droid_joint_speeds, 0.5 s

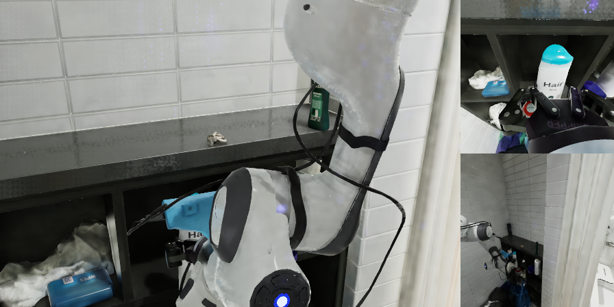R joints 15 76 -1 -84 -131 124 -16, 725 53 135, 84 -43 -33, -46 -89 -1, 64. Camera 250 490 545, 62 -70 -36, -75 -66 -1

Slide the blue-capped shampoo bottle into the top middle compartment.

[-0.01, 0.01, 0.00, 0.02, 0.00, 0.01, -0.01, 0.73]
